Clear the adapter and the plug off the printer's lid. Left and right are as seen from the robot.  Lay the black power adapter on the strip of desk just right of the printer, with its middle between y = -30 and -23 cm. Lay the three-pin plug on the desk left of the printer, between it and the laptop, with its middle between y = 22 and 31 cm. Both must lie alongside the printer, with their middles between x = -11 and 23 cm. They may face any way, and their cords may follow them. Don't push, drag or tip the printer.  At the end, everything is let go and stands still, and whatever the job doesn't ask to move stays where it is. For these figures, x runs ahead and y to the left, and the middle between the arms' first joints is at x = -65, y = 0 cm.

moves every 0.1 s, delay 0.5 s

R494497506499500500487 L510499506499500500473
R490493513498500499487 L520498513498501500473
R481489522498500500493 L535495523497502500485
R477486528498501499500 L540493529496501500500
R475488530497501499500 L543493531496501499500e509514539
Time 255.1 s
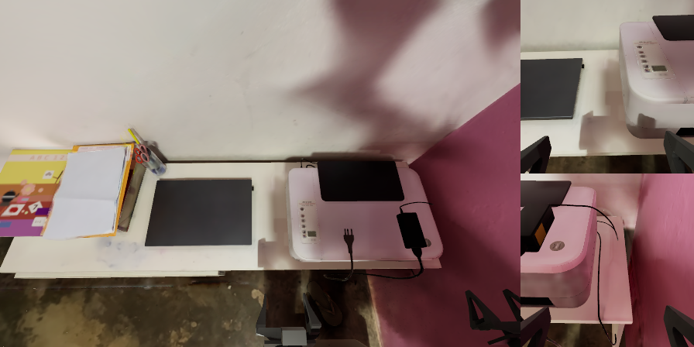C565 R639655243497539592600501503089e635642085 L515652241499536593600500501089e524641082

R475490530497500500500e494512538 L542493531497501499500e508512540
R477492530497501499500e496510538 L541496531496502501500
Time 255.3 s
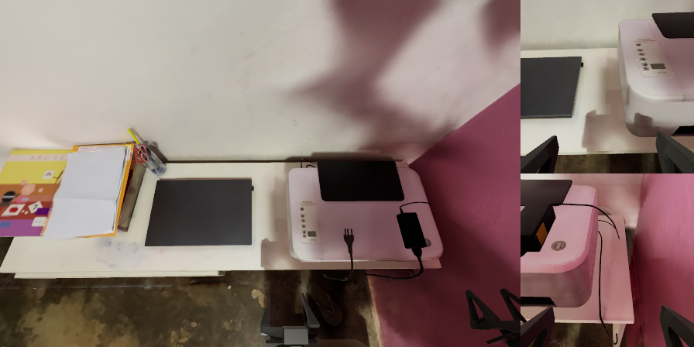C565 R636655245496541591600502503075e634643087 L518653242500539592600501500061e525642084

R476494530497500499500 L539497531496501501500
R477496530497500499500 L543496531496501500500
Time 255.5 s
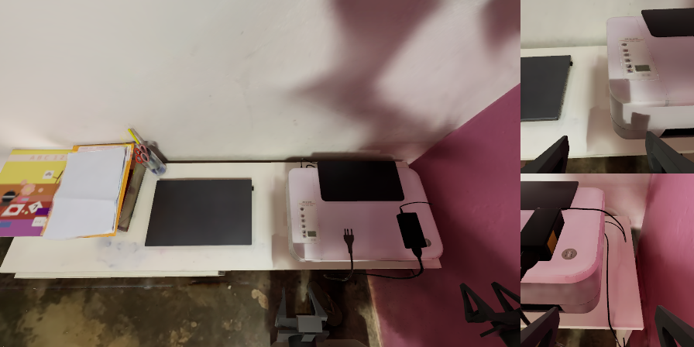C565 R631653250497543590600501503075e632645093 L527653247501542591600501498061e527644090

R477497531496501500500 L545496530496501499500e516505542
R478498527 L539498527497501499500e509504537
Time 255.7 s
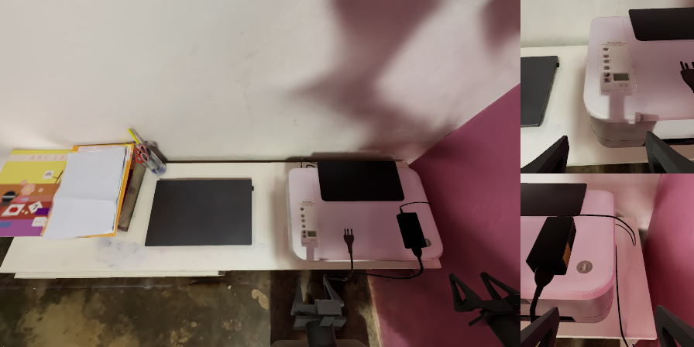C565 R625651255497545589600502503075e629647100 L536652253503545589600499497061e529647097

R489497516e500502519 L519497517e496503524
R492499513500501499500e506502516 L513498515499500501500
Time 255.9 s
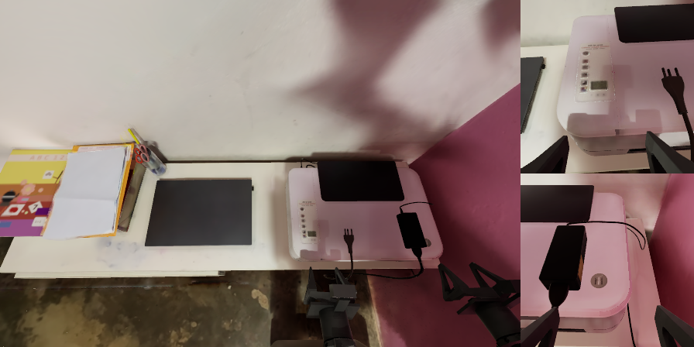C565 R619650261496548588600501504075e628649107 L543653258503548587600501496061e532648105

R495503511 L513501512
R496502512 L517500512
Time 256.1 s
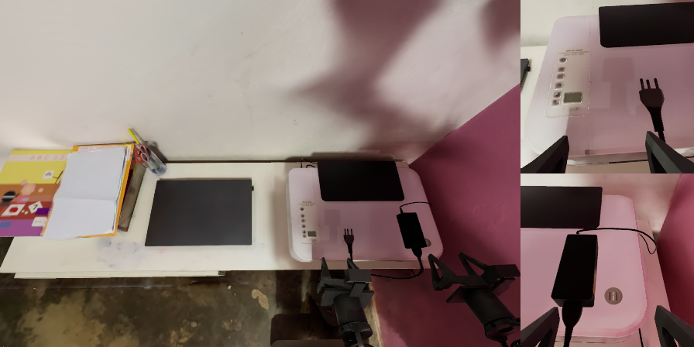C565 R614651266496551586600501503075e625650114 L553653264503552586600500496061e536649112

R498498507 L511497507e496501510
R500498502e506501503 L503497503e492501506
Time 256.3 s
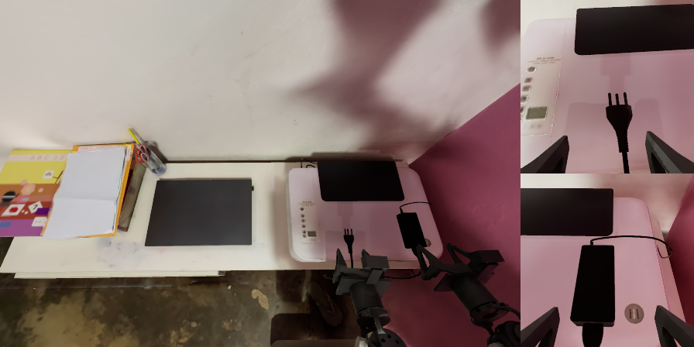C565 R609649271496551586600503503075e623650119 L559652268506552585600499494061e537650117

R503501499e507501501 L498499502
R502501500 L495499502
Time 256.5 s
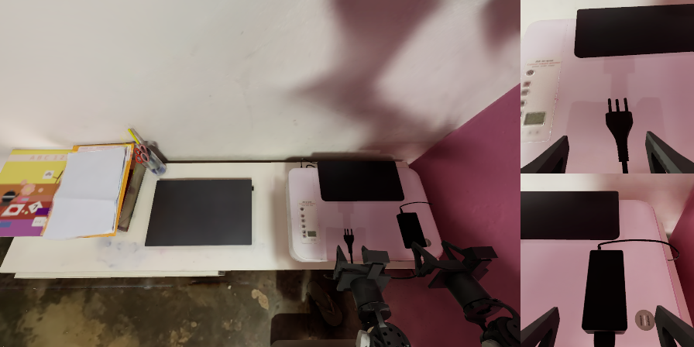C565 R608651272497552585600502503075e623651121 L560654270505554584600500495061e537650120

R505501500 L498499502
R505501500 L498499502
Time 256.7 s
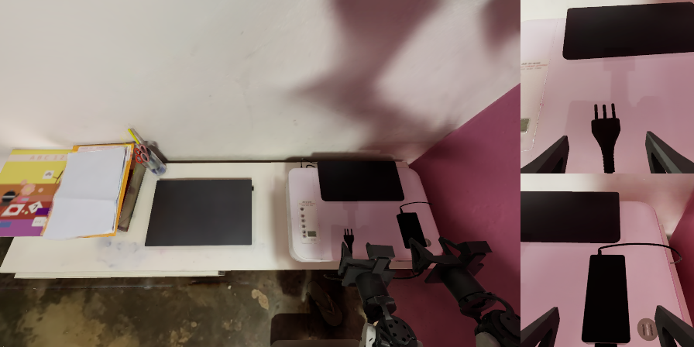C565 R607650274496551586600502503075e623651123 L564653271505554584600499495061e538650122

R504501499 L498499502
R502500500 L498500501
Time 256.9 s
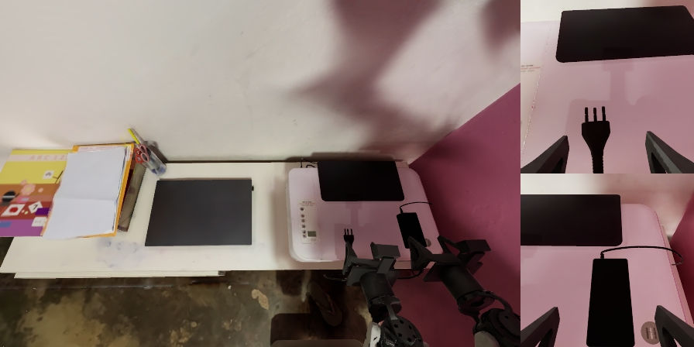C565 R606650274496551586600502503075e623651124 L564653271506554584600499493061e537650123

hold
hold
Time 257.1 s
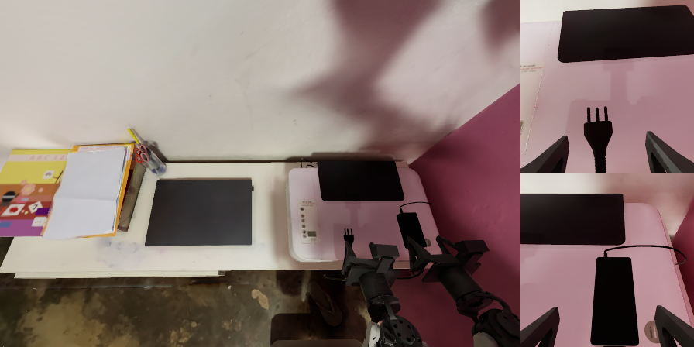C565 R606650274496551586600502503075e623651124 L564653271506554584600499493061e537650123

hold
hold
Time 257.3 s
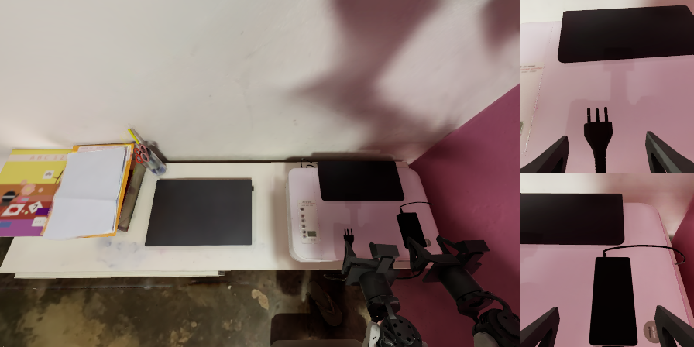C565 R606650274496551586600502503075e624651124 L564652271506554584600499493061e537650123

R501506504 L499505505
R502512509500501500500 L497510511
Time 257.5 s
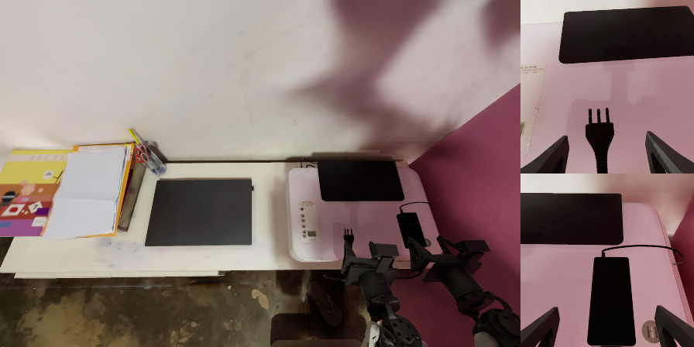C565 R606650274497551586600502503075e624651124 L564653271506554584600499494061e537650123

R503518512 L496515514
R502519514e511501512 L496516514e481502514
R501516511e514501510 L500515511e480502512
R502514508 L498514508
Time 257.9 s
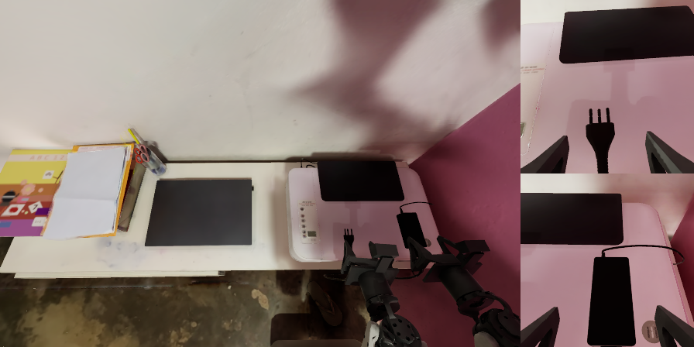C565 R606651274497551586600502503075e624651124 L564653272506553584600499494061e536650124

R500509505 L500509504
R497506503 L503506502
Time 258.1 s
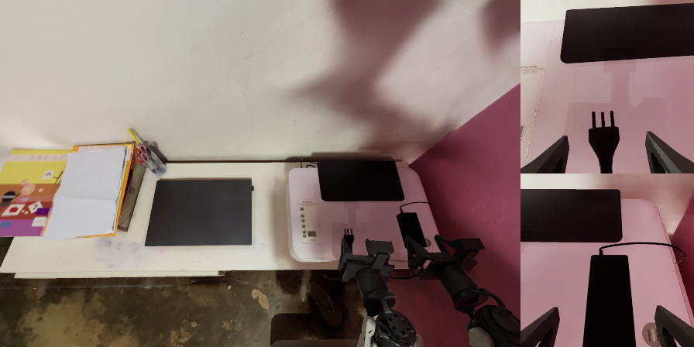C565 R607655276498552586600501502075e624651125 L562656275504553584600500495061e535651126

R496501502 L503502501e493500503
R497500501e506500503 L503500500e493500503
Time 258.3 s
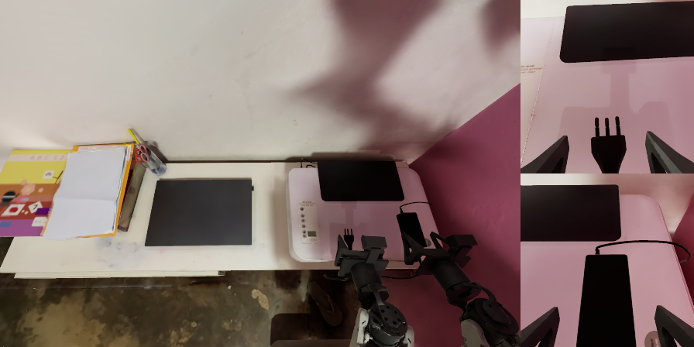C565 R608658279498552586600502502075e626651127 L562660277505554584600499495061e532651128

R497499500e506500502 L502499500
R497499500
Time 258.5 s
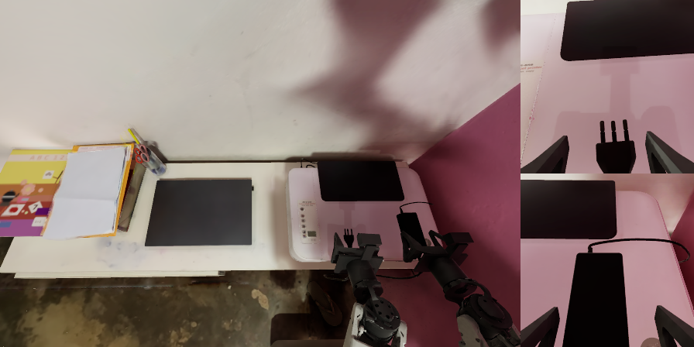C565 R609660280499552586600500501075e628651128 L561662278504554584600500495061e530651129

hold
L502499500
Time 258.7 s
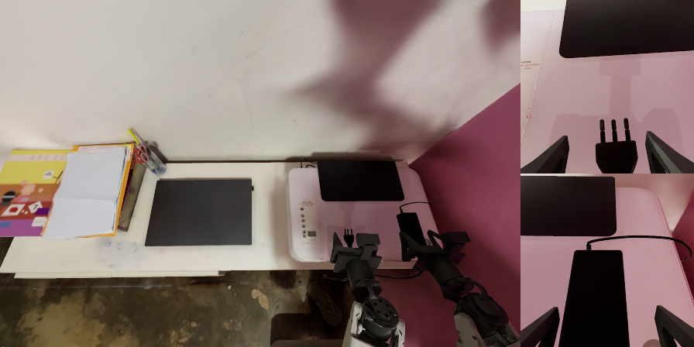C565 R609661280499552586600500501075e628651128 L561662278504554584600500495061e530651129

hold
hold
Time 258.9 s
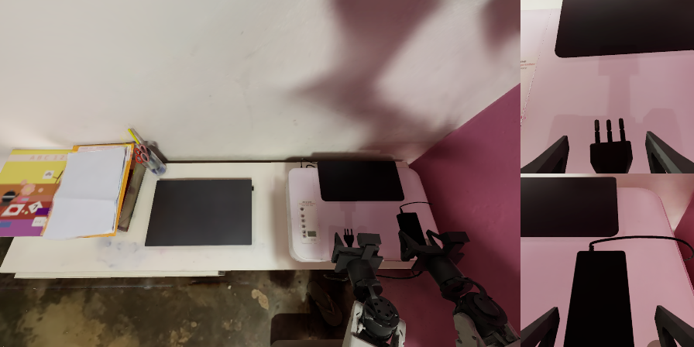C565 R607661280497552586600502502075e629651128 L561663278505554584600500494061e529651130

R500500501500501500460 L501499500500501500460
R500500501500501500460 L501499500500501500460
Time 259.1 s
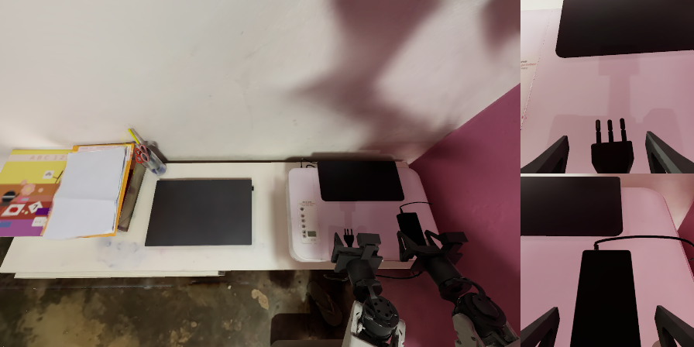C565 R607661280498552586600501502075e629651128 L561662278505554584600500494061e529651130

R499500500500500500460 L500500500500500500460
R500501500500500500460 L500500500500500500470
R500501500500500500460 L501500500500500500470
R500500500500500500460 L500500499500500500470
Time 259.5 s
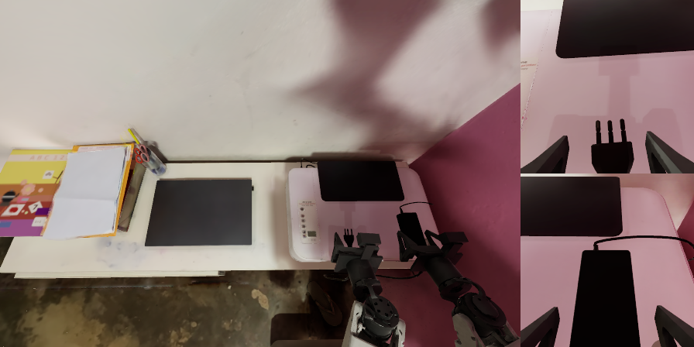C565 R608661280498552586600501502061e629651128 L562662278505554584600500494047e528651130

R501496500 L498491500
R501493500 L495483500
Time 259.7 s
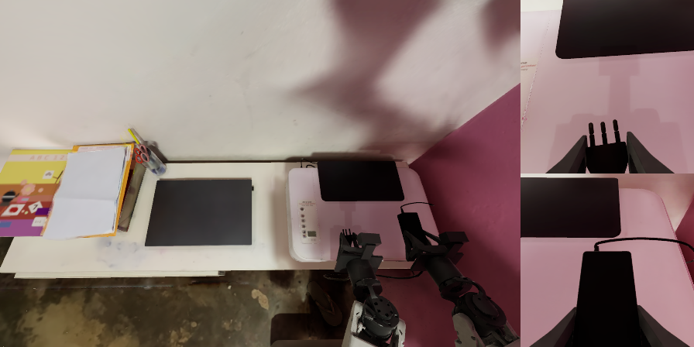C565 R608661280498552586600501501044e629651128 L561662278505554584600500494031e528651130

R501487500 L480476504501499500490
R502481500 L465474507
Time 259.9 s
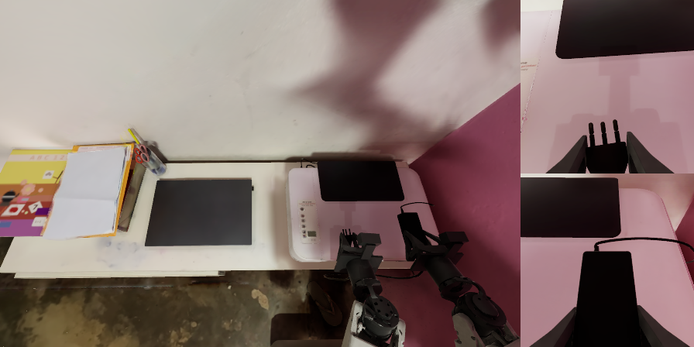C565 R608661280498552586600501501044e629651128 L561662278505554584600500494031e528651130

R503480502e510500506 L446484510501497501490e467500508
R503482503e512500507 L440495510501497501490e460499506
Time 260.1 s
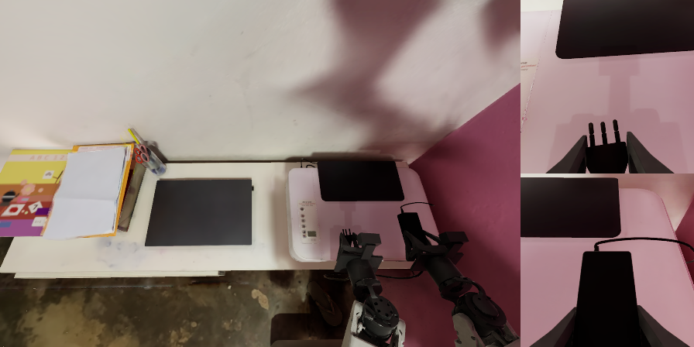C565 R608661280498552586600501501044e629651128 L561662278505554584600500494031e528651130

R503488502 L438500510501497501490
R503492501 L438501510500497502490
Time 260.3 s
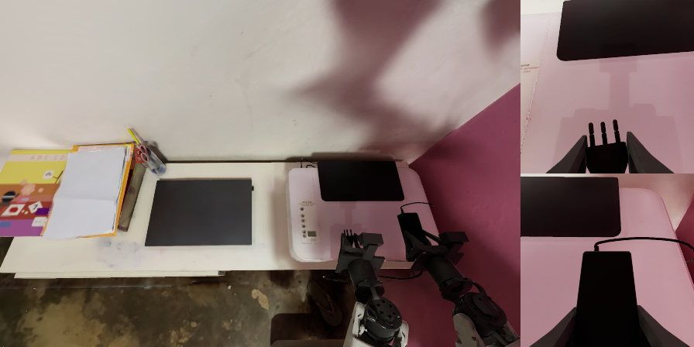C565 R608660279498553585600500502044e629651128 L560658278506554584600499493031e527651131

R500495501 L442502509
R500495501 L443502509500499500490
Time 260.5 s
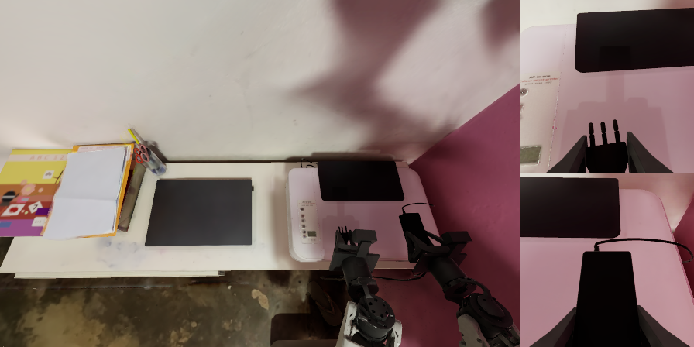C565 R608657279498553585600502501044e630651129 L551654280505554584600499495031e522651132

R500495501 L446501509501498501490
R500496501e509500503 L452500508501497501490e466493504
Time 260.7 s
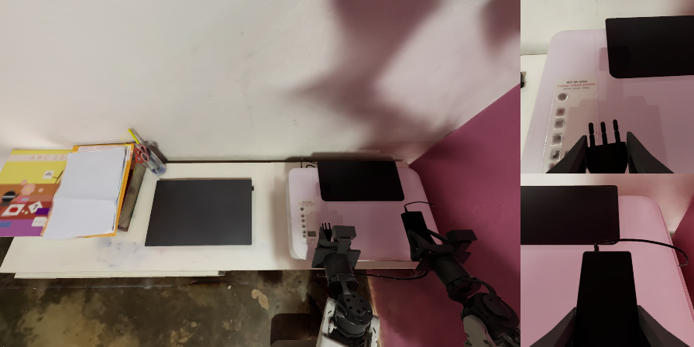C565 R609656280498553585600501501044e631651130 L538654282502553585600500497031e515651133

R500497501e511500503 L468500505e472493504
R500498501 L476499504
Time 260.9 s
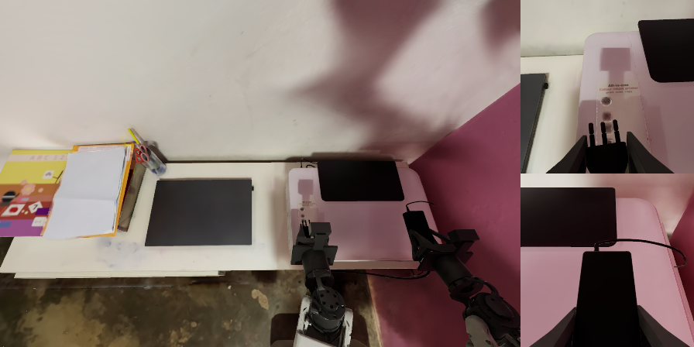C565 R609655280498553585600501501044e632651130 L527654283502554584600500498031e509650133

R501498501 L487498503
L495498502
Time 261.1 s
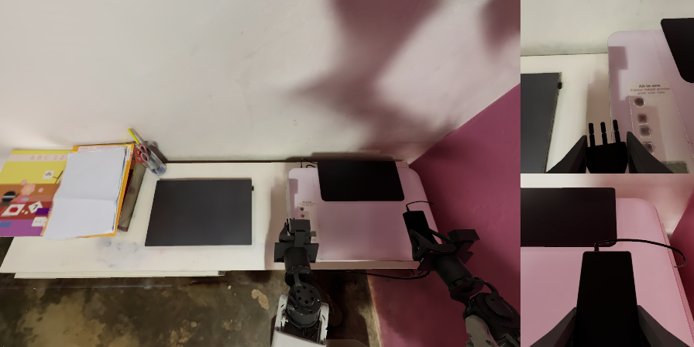C565 R609655280498552585600501501044e632651130 L515655285499553585600500500031e503649134

hold
hold
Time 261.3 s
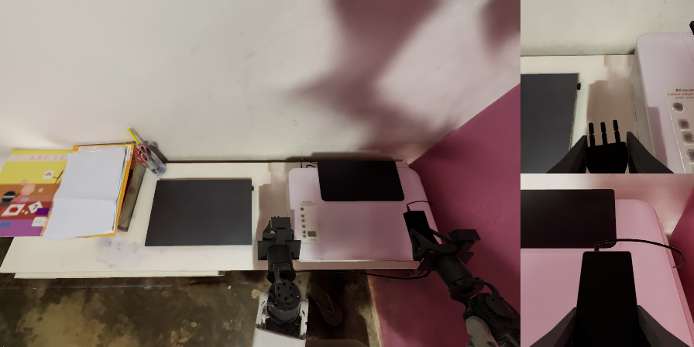C565 R608655280498552585600502502044e633651130 L508656286500554584600499501031e498648134

hold
R505499501e500500500
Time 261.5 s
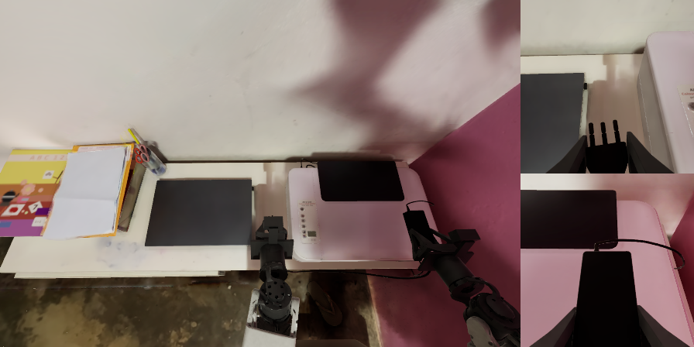C565 R608654280498552585600501502044e634651131 L506656286499554584600500501031e495647134

R518498503e499500499
R534496504501499500490e496500497
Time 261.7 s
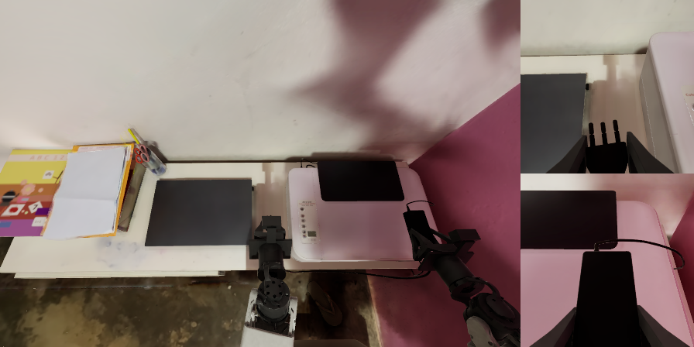C565 R608654280498552585600501502044e634651131 L506656286499554584600500501031e495647134

R550497503e494500495
R555501498e492500493
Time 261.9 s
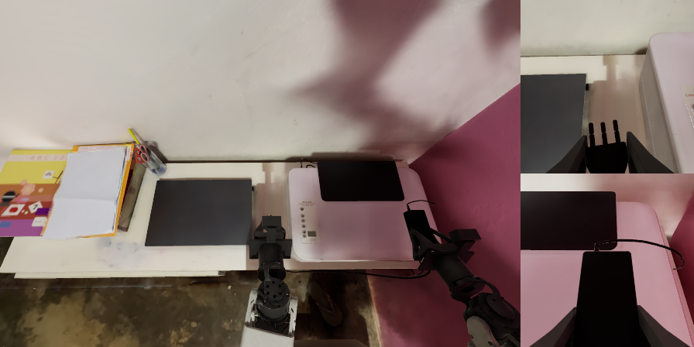C565 R609654280498552586600501501044e634651131 L506656286499554584600500501031e495647134

R552506491e492500491
R549508487e492500491
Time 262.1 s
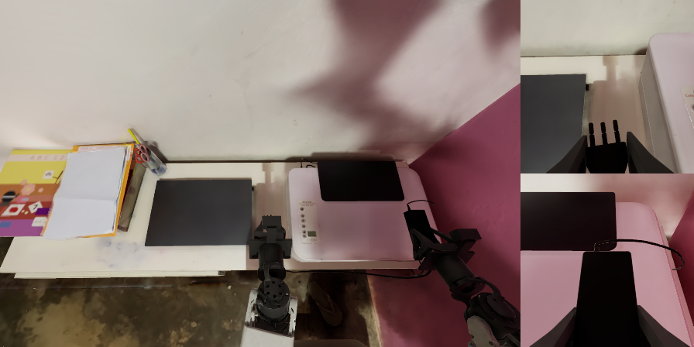C565 R610654281496552586600502503044e634651131 L506655286499553585600500501031e495647134

R538508487497500500490e494500492
R521507490e495500496
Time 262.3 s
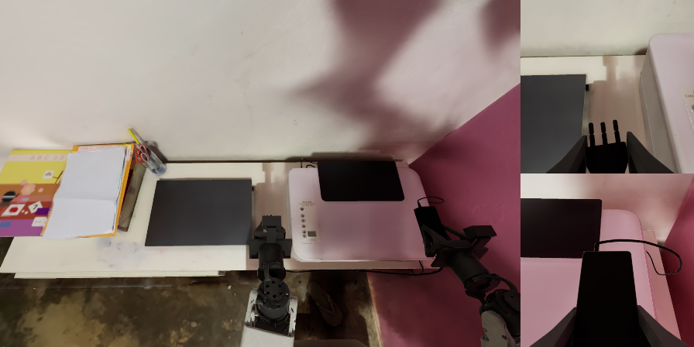C565 R622651283498550587600500502044e634651131 L506655286499553585600500501031e495647134

R506504495e497500498
R497501498
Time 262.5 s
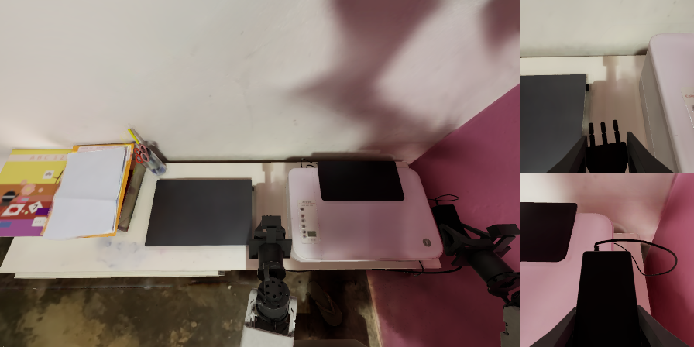C565 R634651282498550587600501503044e633651130 L505655286499553585600500501031e495647134

R498502499
R498502499
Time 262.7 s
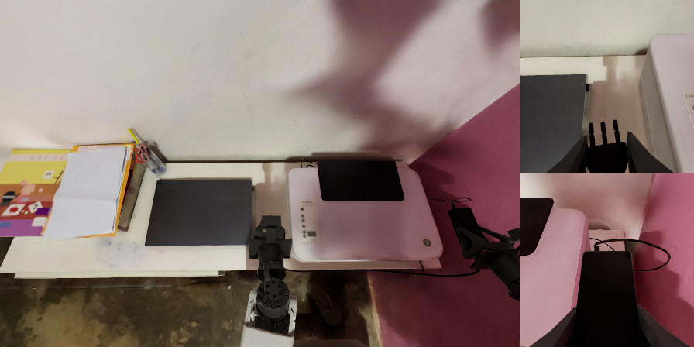C565 R644653280499551586600500502044e632651128 L505655286499553585600500501031e495647134

R499502499
hold
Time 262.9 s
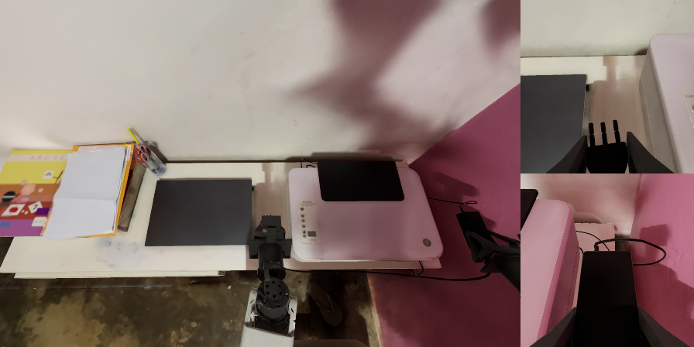C565 R646654279498552585600500502044e631651128 L505655286499553585600500501031e495647134

R499511500 L500510505498500500490
R500519500 L500519510497500500490
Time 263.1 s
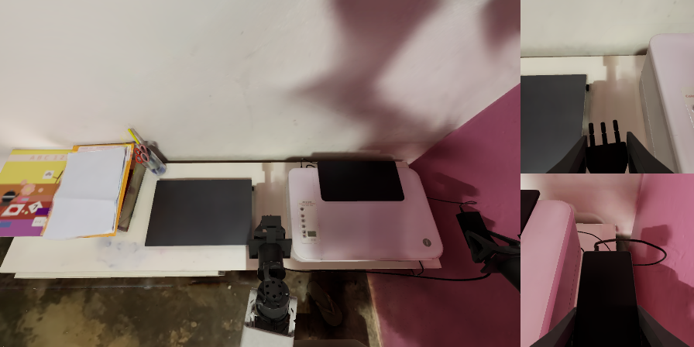C565 R645654279498552585600501502044e631651128 L505655286499553585600500501031e495647134

R500536499 L500534518494500500490
R500548498 L504543523493500500490
R500554498 L503547526492500500490
R500552498e508500494 L503545527493500500490e502494533
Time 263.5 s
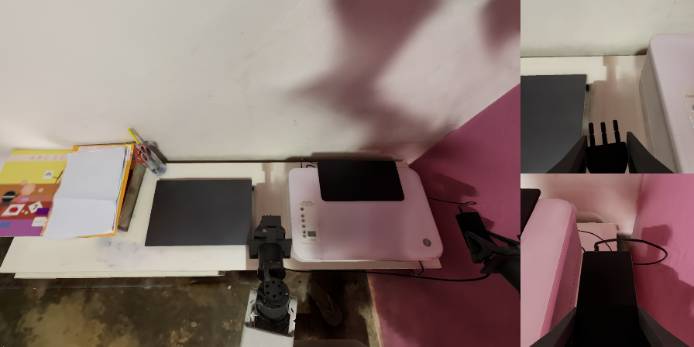C565 R645654279498551586600500502044e631651127 L505656287499554584600500501031e495647135

R501550498e510500496 L503545525493500500490e501493533
R501548499 L501545523493500500490
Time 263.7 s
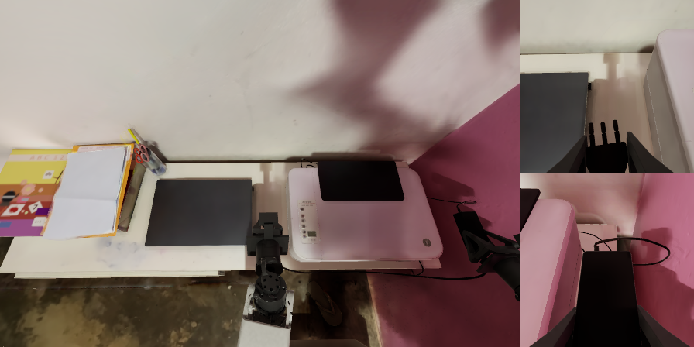C565 R645658279498550587600500502044e630651127 L504662290499557582600500502031e495647138

R506544499 L498541518494500500490
R505538499 L500537514496500500490
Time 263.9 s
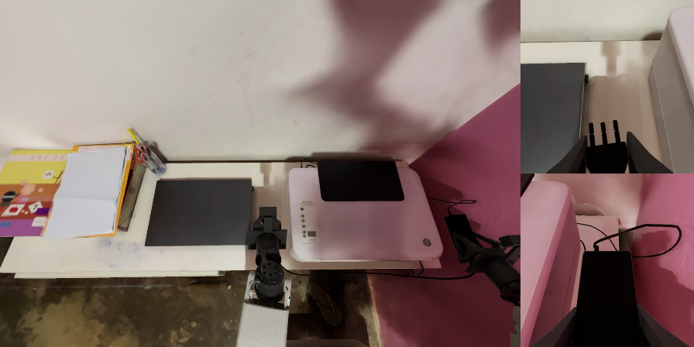C565 R645670279497551586600501503044e630651125 L504672295499562579600500502031e496646144

R504525501 L504526508
R503516502 L507519504
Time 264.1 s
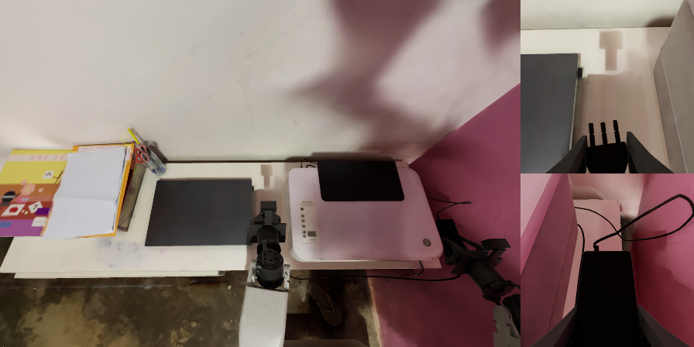C565 R642679279496551586600501503044e631651124 L506682300500565576600500501031e496645150

R503508503e508500502 L506512502
R503505502e510500501 L504508502
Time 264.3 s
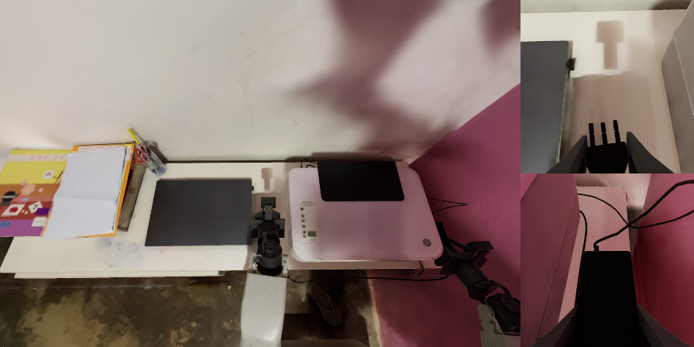C565 R643689278497552585600501503044e631651124 L503691303499569573600500502031e497644155

R504502502 L504504501
R505501501 L504501500
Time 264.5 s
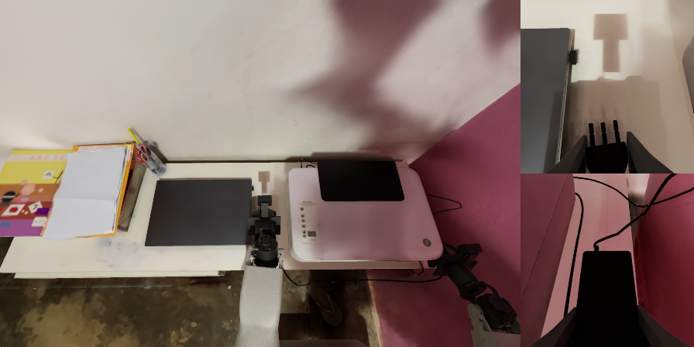C565 R643695277497553585600501503044e631651124 L503696305499570572600500502031e498643158

R503500501 L505501500
R503500501 L504502499
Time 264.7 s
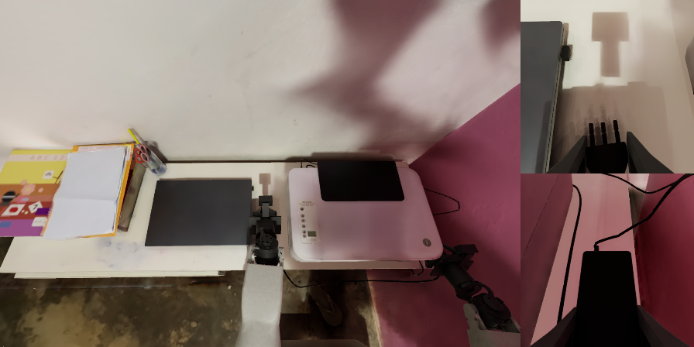C565 R644697278497552585600501502044e632651125 L504699306499570572600500502031e498643159

R503499502 L505501500
R503500501 L505501500
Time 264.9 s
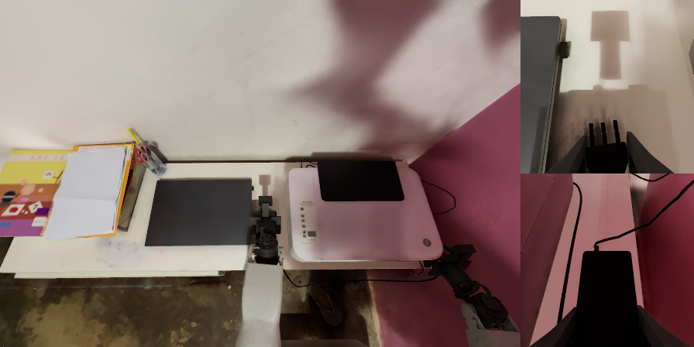C565 R643697278497552585600501503044e633651125 L503699306499570572600500502031e498643160

R502500501 L504501499
L502501499
